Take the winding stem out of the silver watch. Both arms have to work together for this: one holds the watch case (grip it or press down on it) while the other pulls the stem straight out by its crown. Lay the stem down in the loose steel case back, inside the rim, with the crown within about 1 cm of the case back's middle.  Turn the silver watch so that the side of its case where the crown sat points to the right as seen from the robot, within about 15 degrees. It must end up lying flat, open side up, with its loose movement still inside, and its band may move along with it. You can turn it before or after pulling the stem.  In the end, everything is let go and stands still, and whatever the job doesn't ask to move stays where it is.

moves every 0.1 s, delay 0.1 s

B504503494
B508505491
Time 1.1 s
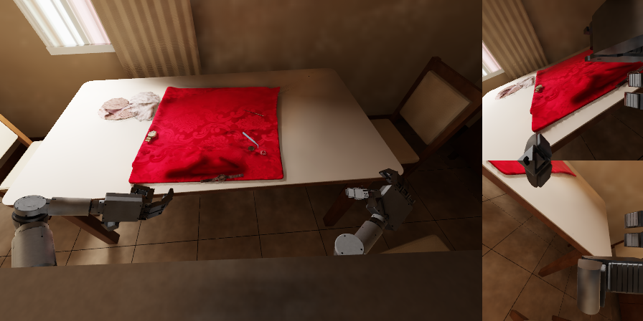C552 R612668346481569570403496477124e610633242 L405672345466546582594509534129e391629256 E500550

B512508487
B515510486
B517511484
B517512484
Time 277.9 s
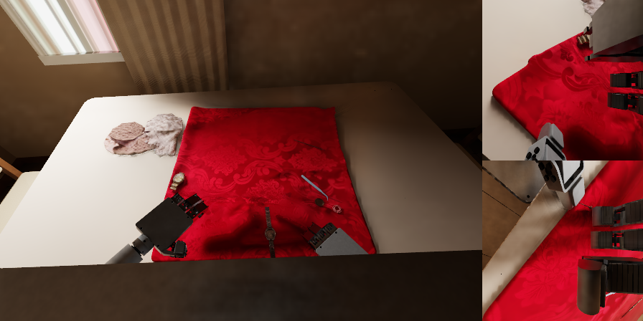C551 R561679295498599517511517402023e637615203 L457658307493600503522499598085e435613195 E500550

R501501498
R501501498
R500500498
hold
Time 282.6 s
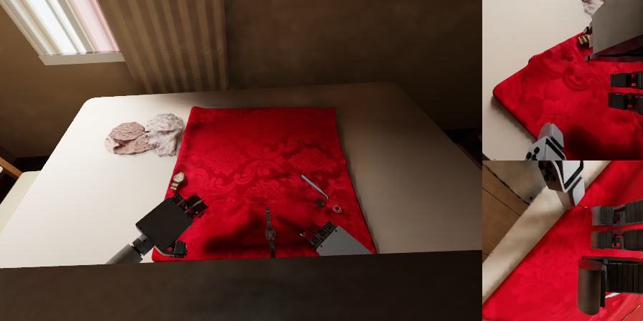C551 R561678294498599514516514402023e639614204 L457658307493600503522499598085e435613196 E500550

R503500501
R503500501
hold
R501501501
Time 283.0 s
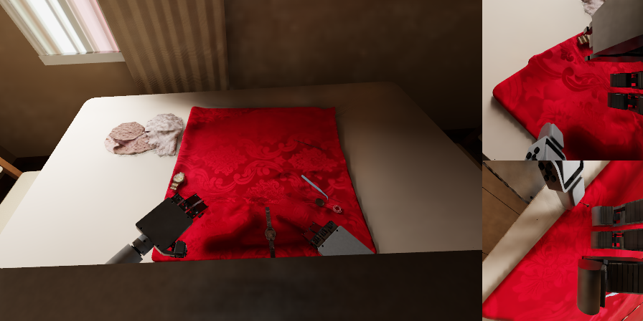C551 R562678295498599514516514402023e640614204 L457658307493600503522499598085e435613196 E500550

R500502500
hold
hold
hold
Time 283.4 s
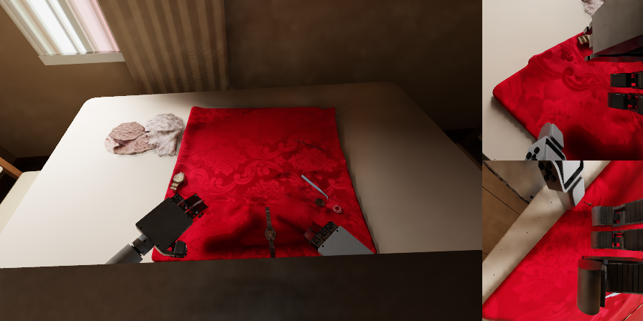C551 R562678295498599514516514402023e640614205 L457658307493600503522499598085e435613196 E500550

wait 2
R499500501501500501500
R498499502502501502500
R498499502502501503500
hold
R499500501501500501493
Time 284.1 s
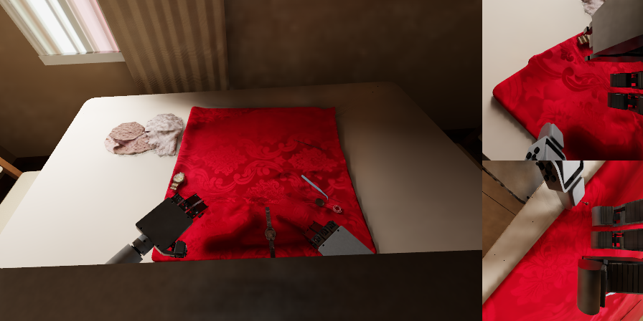C551 R562678296495599516514517402023e640615206 L457658307493600503522499598085e435613196 E500550

R498500501502501502493
R498500501502501503500
hold
R499501501501500502500
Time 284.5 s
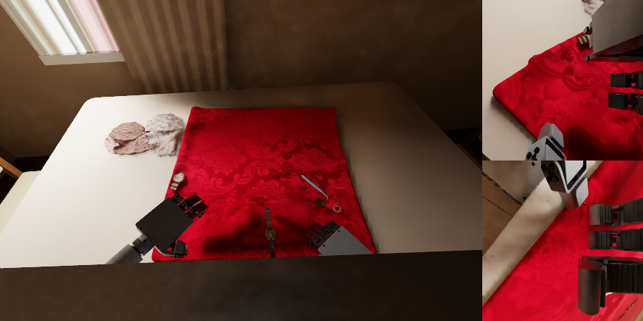C551 R561678296493598518513519403015e641615208 L457658307493600503522499598085e435613196 E500550

R498501501502500502500
R498501501502501502500
R498502501
R499502500
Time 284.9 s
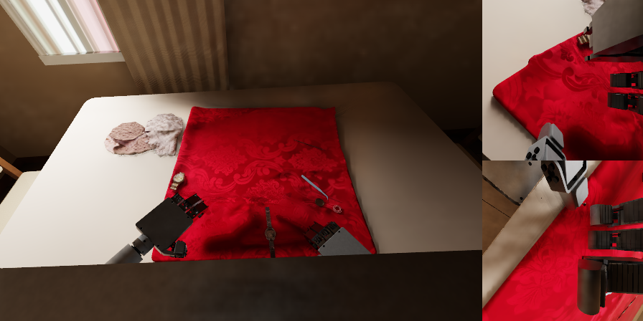C551 R561679296491598520512521403015e641616209 L457658307493600503522499598085e435613196 E500550

R500502500
hold
hold
hold
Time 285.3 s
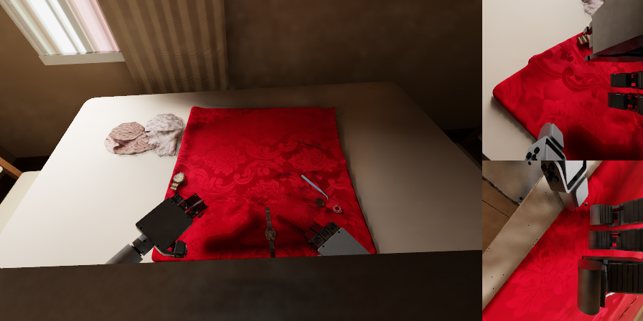C551 R561679296490598520511521403015e640616209 L457658307493600503522499598085e435613196 E500550

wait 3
R499500499500500501500
R498500498
R498500499
R498500499
R499501498
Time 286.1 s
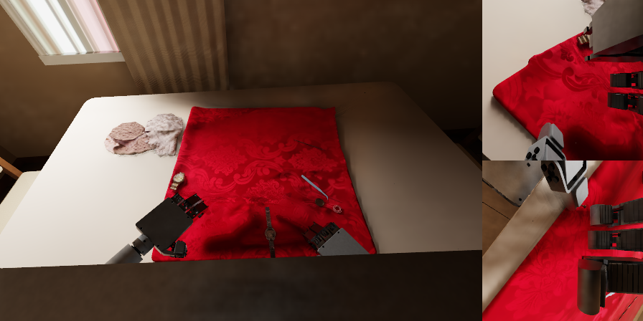C551 R560679296489597520511521403015e640616209 L457658307493600503522499598085e435613196 E500550

R499502498
R499501499
hold
hold
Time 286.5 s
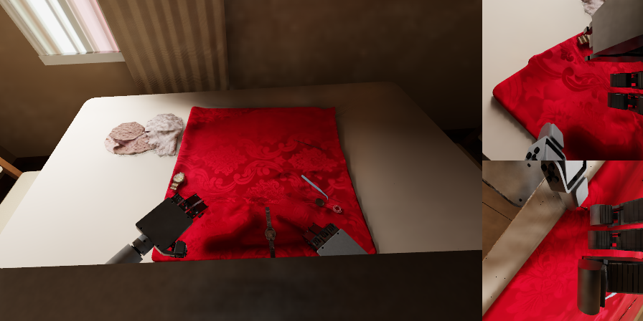C551 R560679295490597520511521403015e640616209 L457658307493600503522499598085e435613196 E500550

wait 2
R500501500
R501503500
R501504500
R500504501
R500503501
hold
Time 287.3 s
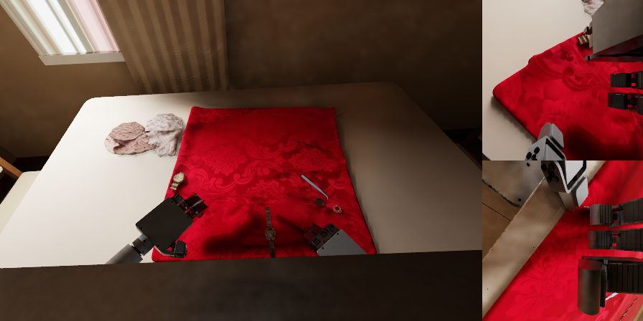C551 R560680296489597520511522403014e640617210 L457658307493600503522499598085e435613196 E500550

hold
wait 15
R501501500502499501500
R502500500503499502500
R503500501504499501500
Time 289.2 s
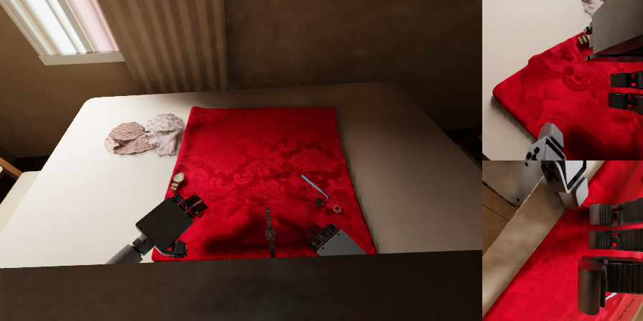C551 R560680296487597522511523403014e640617211 L457658307493600503522499598085e435613196 E500550

R502501500504499501500
hold
hold
hold
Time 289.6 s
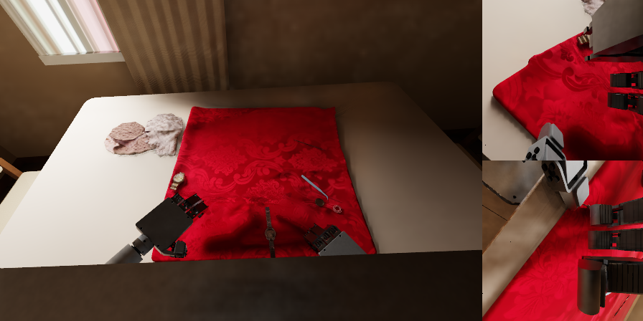C551 R560680296486596525512527404014e641618213 L457658307493600503522499598085e435613196 E500550

hold
hold
R500501500
hold
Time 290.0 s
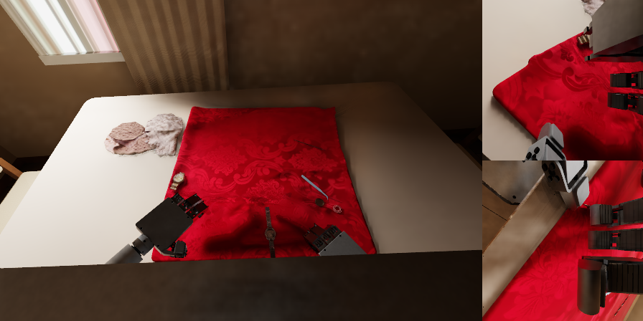C551 R560680296486596525512527404014e641618213 L457658307493600503522499598085e435613196 E500550

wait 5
R500500499
R500500498
R500500498501500502500
R500501498502501503500
R500502499501500501494
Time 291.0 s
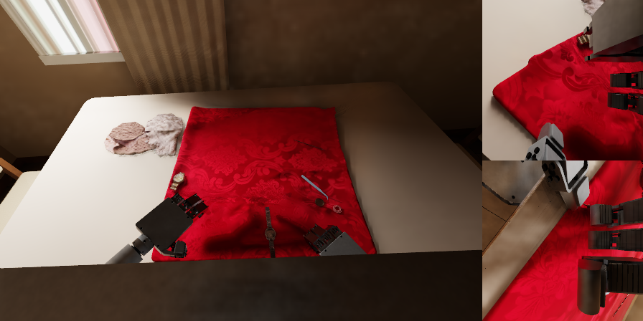C551 R561680295484595527511529405014e641618213 L457658307493600503522499598085e435613196 E500550

R500501500500500500494
hold
hold
hold
